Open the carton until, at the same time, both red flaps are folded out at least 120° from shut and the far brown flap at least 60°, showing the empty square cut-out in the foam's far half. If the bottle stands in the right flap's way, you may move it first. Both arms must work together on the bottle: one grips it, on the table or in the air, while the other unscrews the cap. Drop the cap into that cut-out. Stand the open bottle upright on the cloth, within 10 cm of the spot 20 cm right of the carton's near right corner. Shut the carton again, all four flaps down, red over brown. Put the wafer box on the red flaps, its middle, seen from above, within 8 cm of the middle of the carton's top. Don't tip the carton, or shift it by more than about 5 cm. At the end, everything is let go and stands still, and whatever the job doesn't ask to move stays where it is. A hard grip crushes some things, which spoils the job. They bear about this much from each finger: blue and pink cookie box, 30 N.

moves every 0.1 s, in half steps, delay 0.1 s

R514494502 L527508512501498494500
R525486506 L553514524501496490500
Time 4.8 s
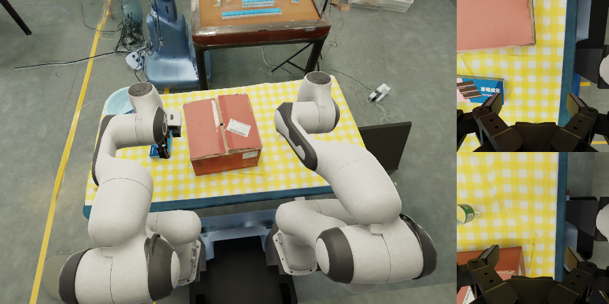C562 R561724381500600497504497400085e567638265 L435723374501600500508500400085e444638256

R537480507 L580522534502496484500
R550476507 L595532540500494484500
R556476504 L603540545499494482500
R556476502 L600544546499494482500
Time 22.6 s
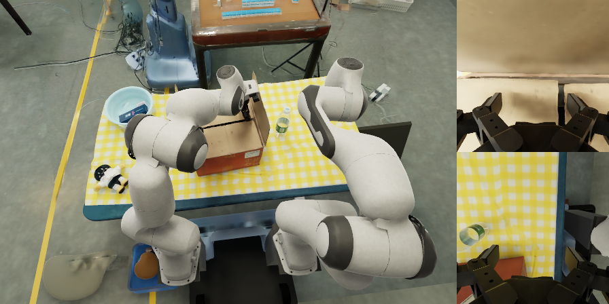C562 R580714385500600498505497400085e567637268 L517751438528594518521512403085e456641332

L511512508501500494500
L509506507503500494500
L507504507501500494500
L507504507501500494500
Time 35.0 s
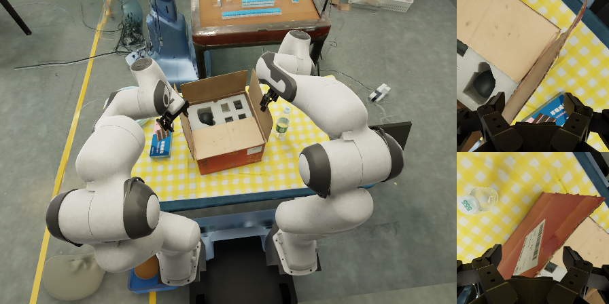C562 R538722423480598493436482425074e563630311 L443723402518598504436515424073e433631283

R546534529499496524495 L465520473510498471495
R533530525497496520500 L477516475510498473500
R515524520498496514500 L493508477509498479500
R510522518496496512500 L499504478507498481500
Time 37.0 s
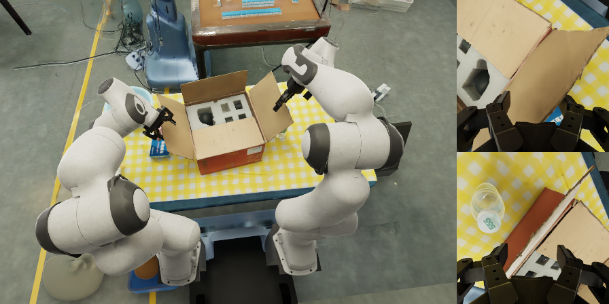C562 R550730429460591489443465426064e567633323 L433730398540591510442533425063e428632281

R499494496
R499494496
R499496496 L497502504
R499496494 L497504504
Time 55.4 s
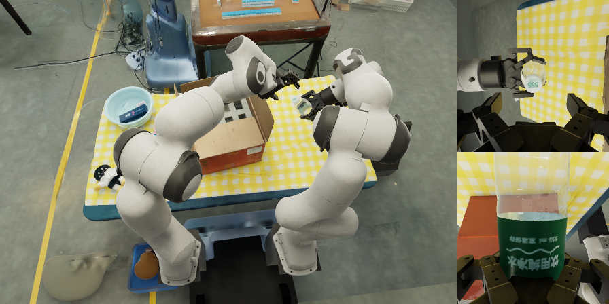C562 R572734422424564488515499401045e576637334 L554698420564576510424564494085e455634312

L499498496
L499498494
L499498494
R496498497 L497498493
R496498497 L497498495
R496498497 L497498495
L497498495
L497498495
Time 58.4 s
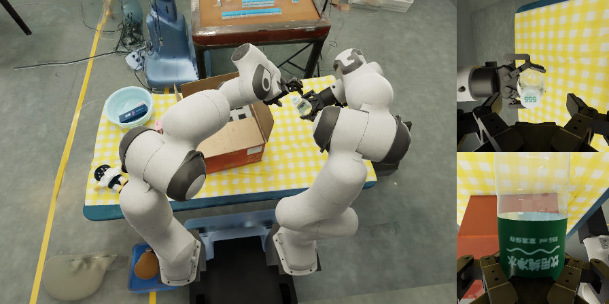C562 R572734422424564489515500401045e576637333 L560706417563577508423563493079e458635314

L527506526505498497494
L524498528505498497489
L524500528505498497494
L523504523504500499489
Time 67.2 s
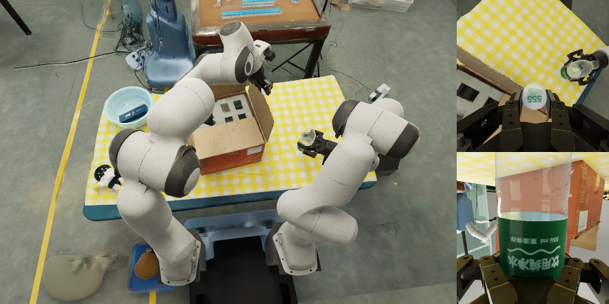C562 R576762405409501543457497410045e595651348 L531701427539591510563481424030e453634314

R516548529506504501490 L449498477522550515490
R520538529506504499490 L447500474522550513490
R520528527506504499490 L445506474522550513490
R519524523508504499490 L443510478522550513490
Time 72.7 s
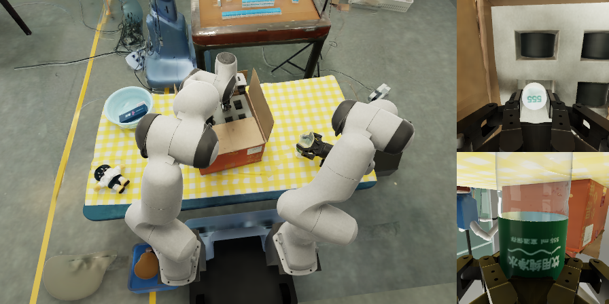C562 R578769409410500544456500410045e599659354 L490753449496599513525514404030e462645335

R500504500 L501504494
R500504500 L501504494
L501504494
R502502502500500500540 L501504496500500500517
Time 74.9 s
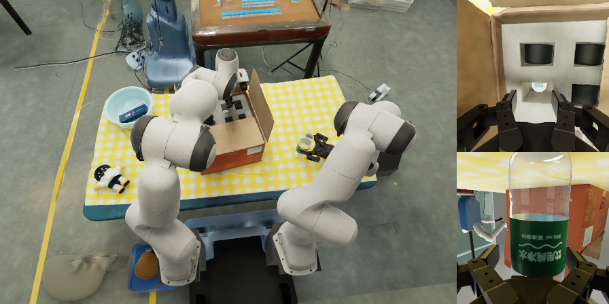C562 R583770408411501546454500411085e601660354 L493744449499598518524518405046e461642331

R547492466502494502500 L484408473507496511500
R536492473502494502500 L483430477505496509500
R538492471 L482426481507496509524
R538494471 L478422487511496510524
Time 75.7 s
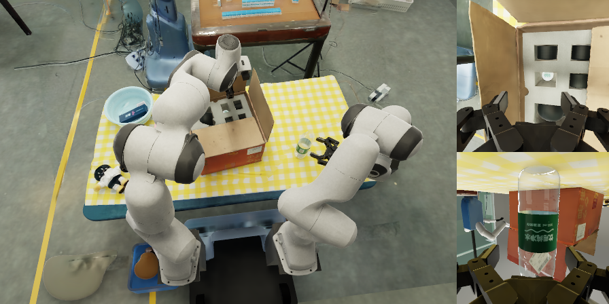C562 R595770401411502546454500411085e606661351 L493720447496596529523529407070e454636320

R528412476490494482500 L464438543510494512514
R521386481487496476500 L462462567507494509500
R508372485486498470500 L459490587503494508500
R492398485489498476500 L467506574499496510500
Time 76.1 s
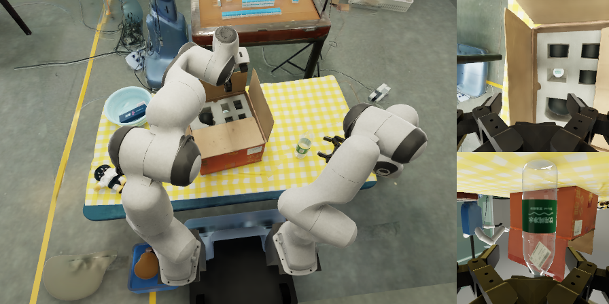C562 R603761400411512544456499410085e602654345 L489711453495594534524534409085e453636320

R480400481489500476500 L479514560497496510500
R477406475489500476500 L492514539497498508500
R482412471488500474500 L499508524497498506500
R482424473491500480500 L498502516
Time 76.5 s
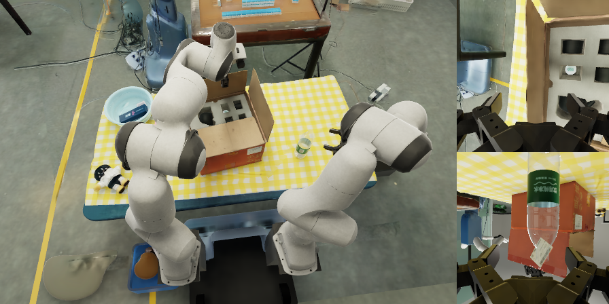C562 R603749400412523542456500410085e594643335 L487713458493594535524535409085e455638324

R483428475490502482500 L496498514
R483438475492502485500 L496498512
R483450475492500485500 L496500512
R481456475494500487500 L497504508
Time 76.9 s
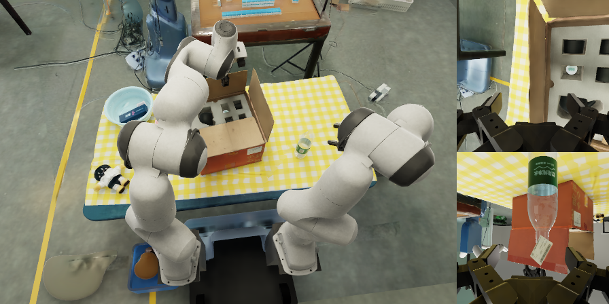C562 R604738400415534541456500410085e587636324 L487712460492594534524535409085e456638325

R481462477495500489500 L495504505
R481468477495500491500 L496504501
R481474477495500491500
R481476477495500491500 L498498498
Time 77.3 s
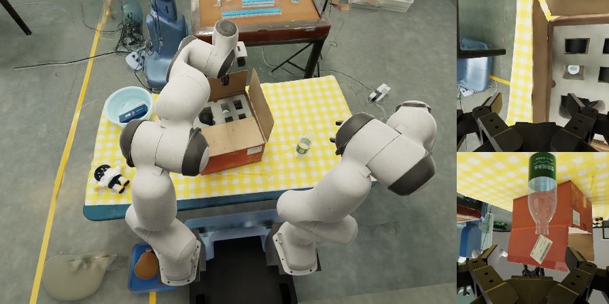C562 R605734399417538541456500410085e584634318 L487713461491594533524535409085e457639326

R481476479495500493500 L501496496
R481474479497500493500 L501496496
R479480479497500493500 L501498496
R479486479 L501498496
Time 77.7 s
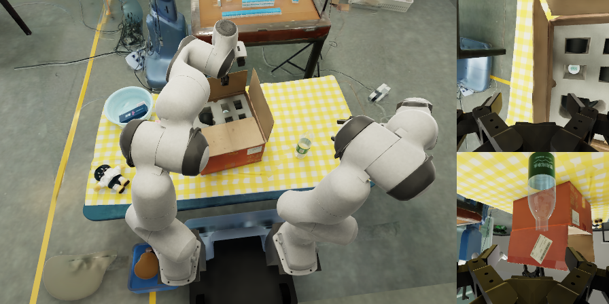C562 R605731399418541540456500410085e582633315 L486713461491594533524535409085e457639327

R479492479 L501498496
R479496479 L501498496
R478498481 L501498496
R480496483 L501498496
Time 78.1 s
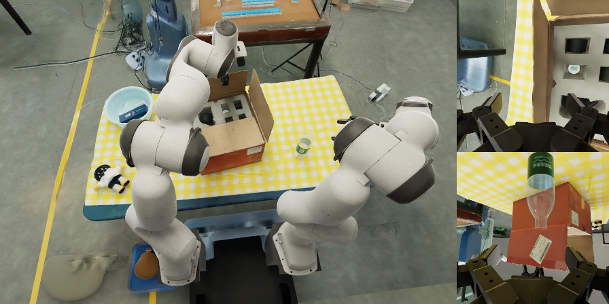C562 R604731398419542540456499410085e581632313 L486713461491594533524535409085e457639327

R486492488 L501498496
R493492493 L501498496
R500494498 L501498496
R504498501 L501498496
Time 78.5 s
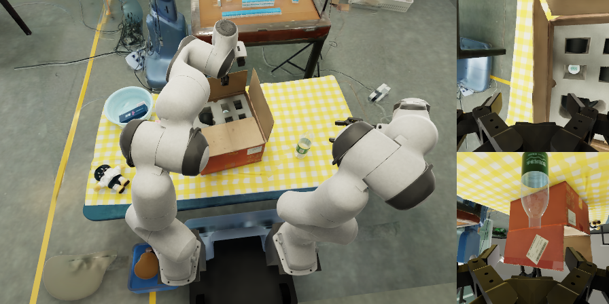C562 R602730396419543540456500410085e580631310 L486713461491594533524535409085e457639327

R506504503 L501498496
R504506503 L501498496
R504506503 L501500496
R504506503 L501502496
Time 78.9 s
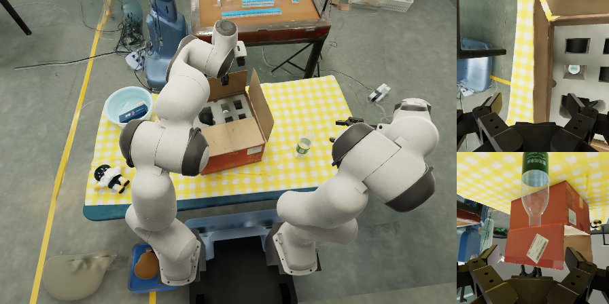C562 R602729396419543540455500410085e579631309 L486713461491594534524535409085e457639326

R504506503 L501502496
R504506503 L501504496
R504506503 L499504496
R504506503 L499502496
R504504503
R503502505
R503498505
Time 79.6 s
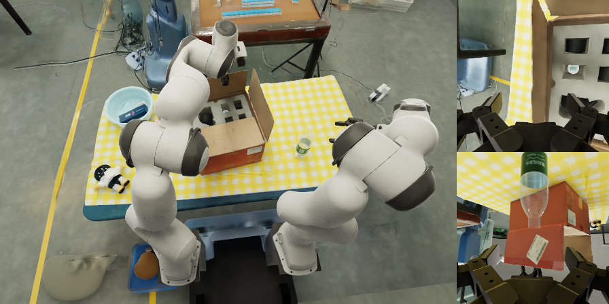C562 R602730396419543540455499410085e580631310 L487713460491594533524535409085e457639326

R503496505
R501496504
hold
hold
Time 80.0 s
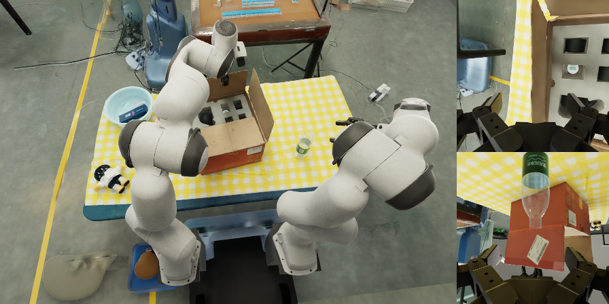C562 R603730397419543540456500410085e580632310 L486713460491594533524534409085e456639326

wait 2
L500530498
L503560494
L503568494
L510568475498500498500
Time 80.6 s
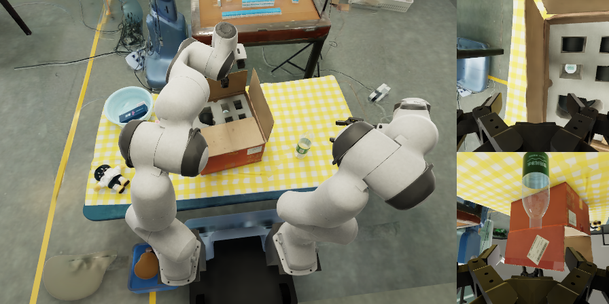C562 R603730397419543540456500410085e580632310 L486716458491594532523533409085e456639326

L516562458496498497500
L515542466
L519526448495496495500
L521516434493496495500
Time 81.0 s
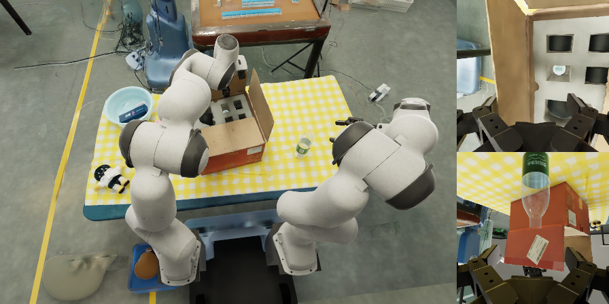C562 R602730397419543540456500410085e580632310 L488726453491596528523529407085e456638325

L523512422489496494500
L524522413485496494500
L525534411483496494500
L522542414483496494500
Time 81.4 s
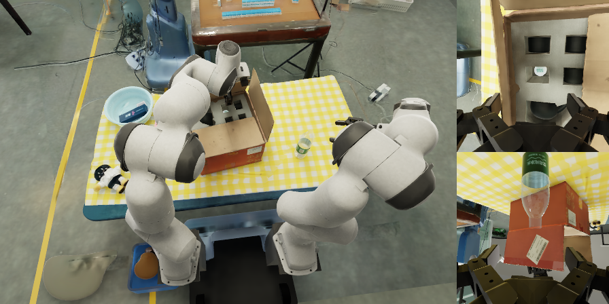C562 R602730397419543540456500410085e580632310 L491729443494597522523523405085e455636321

L519556424483496494500
L518566430482496496500
L515568439482496496500
L515576452482498496500
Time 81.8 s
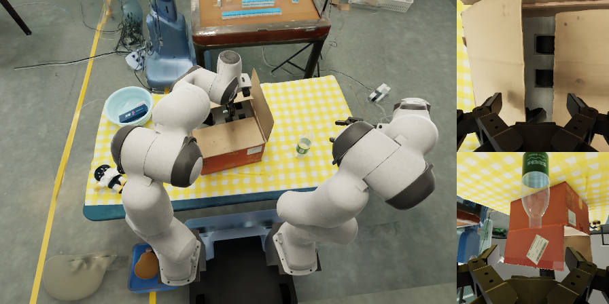C562 R602730397419543540456500410085e580632310 L494738431496599512524513404085e454635319

L513582463482498496500
L511570481486500496500
R487478508497494492500 L505558497490500497500
R471454518493488481500 L503546508493500495500
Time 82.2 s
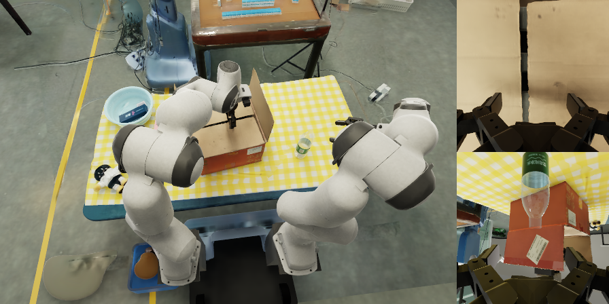C562 R602730397419543539456500410085e580631310 L495747422499600503525503403085e454636319

R467450520491488479500 L502532516
R456430524486486468500 L484480512501498490500
R450420525486486460500 L469430506504498486500
R448424523486486460500 L462402499506500483500
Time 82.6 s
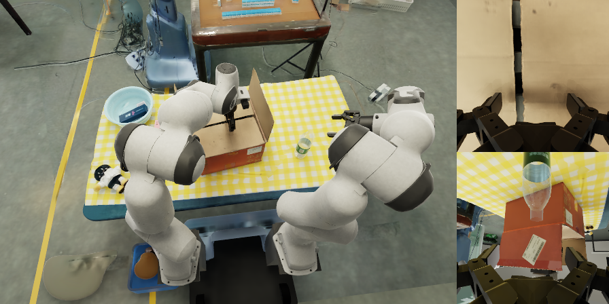C562 R598725401420551531464500407085e577631308 L495749421502600500525499403085e454636320

R448432523487488462500 L457386488506500483500
R453444520489490464500 L457386478506500483500
R472466512492494473500 L469420479504500486500
R472478514495492475495 L465434477504500486500
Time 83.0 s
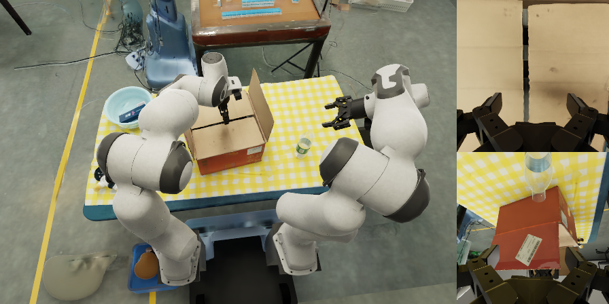C562 R589715405427565521472500404085e571630301 L489734421510599503525500403085e448633312

R469482518497490477495 L457442478502498488500
R462482523497486477500 L448440479502498486500
R453484530497484475494 L435438475502498486487
R449488535497482475494 L425438471504500486487
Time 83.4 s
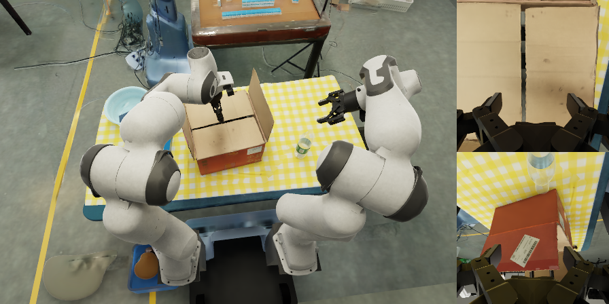C562 R583712408431571514481501402079e570630300 L483724417517598504525500403083e441631303

R446492537497482475495 L420442468504500486489
R466496529499488482500 L441460474504500488500
R469502532499490482495 L441462474504498488491
R471504534499488482494 L437464473502498488490
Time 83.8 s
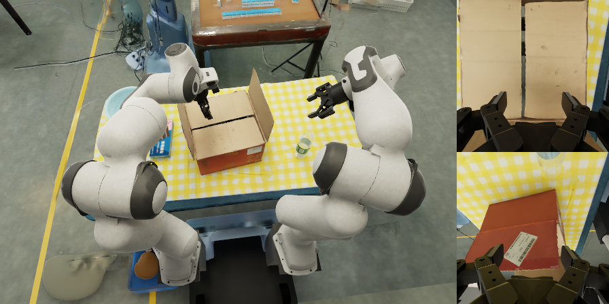C562 R574711412435576507492503400074e569630302 L472716413522597506525501403072e435630294

R464506539499486478494 L427460472502500488491
R471504536499488482500 L441466477501500490500
R464504539499488480494 L437464477504498488490
R462504541499486480494 L433462474504498488490
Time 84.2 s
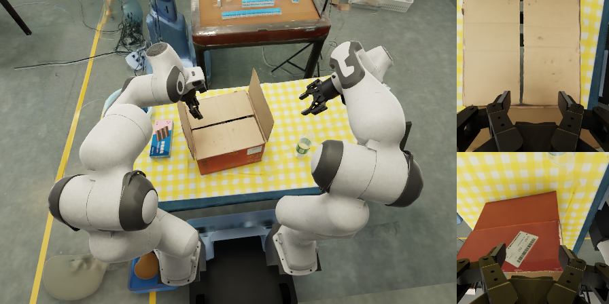C562 R568712415439579502500503400068e568630305 L464712410526596507525500403062e431630288

R457502544499484478495 L425460471504498486491
R468500538501490482500 L441468477503498490500
R466500542501488480495 L434484479504498488500
R463502545501486480494 L428500478504500488500
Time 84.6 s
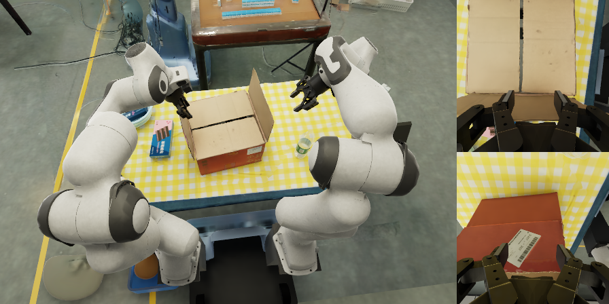C562 R560713420444583496510502401062e568630310 L453706406531595509525500403053e427632281

R459500547501486478494 L422512477502500486500
R468500540501490482500 L440512483501498490500
R472498539501492482494 L447512487501498490500
R481498534502494484494 L457512490503498492500
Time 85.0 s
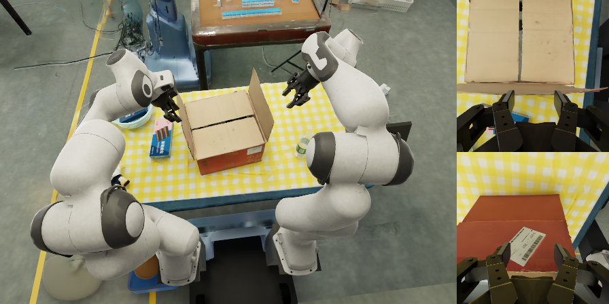C562 R554714424449586492518501402056e567631314 L444708403535593509525500403053e425632278

R485496532502496484495 L461512492503500492500
R486496528502496486500 L463512493503498492500
R488494527502498486500 L466510495503498494500
R489494523502498488500 L470508498503498494500
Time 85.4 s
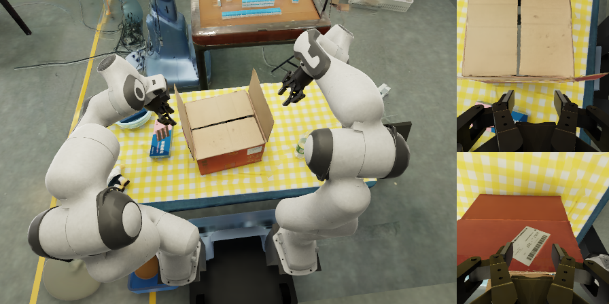C562 R551714427453588489523500403051e567631317 L439711401538592509525499403053e424633277

R491494521502500488500 L474506500503498494500
R493494519502500488500 L475504503503498494500
R493494519502500488500 L475504503503496496500
R493492519502500488500 L473504502505496497500
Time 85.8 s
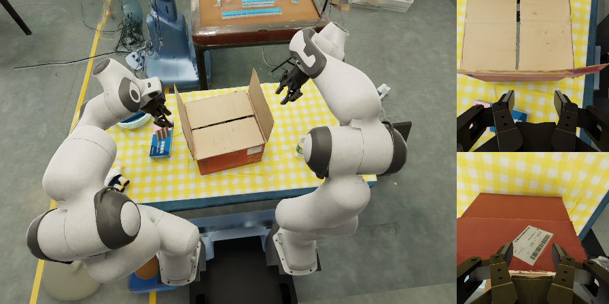C562 R549715428455588488526500403051e567632319 L436712400540591509524499403053e423633276

R496492518503500490500 L479502503
R498492514503502490500 L483500504
R502492512501504490500 L487498506
R505492511501504490500 L489496509
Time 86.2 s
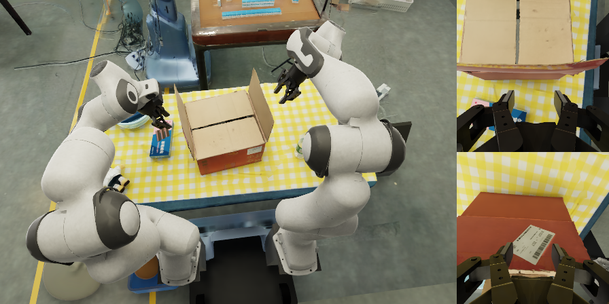C562 R548715429456589487527500404051e566632320 L435713399540591509524499403053e423633276

R505492511503504492500 L491496509
R503492510503504492500 L491496509
R503492510503504494500 L491496509
R501494506503502494500 L493498507
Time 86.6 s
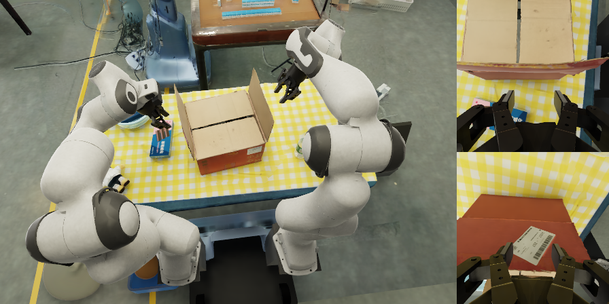C562 R548714430458590488527500404051e566632320 L434713399540591510525500403053e423633276

R501496504 L497498504
hold
L504500501
R505500497 L504500501
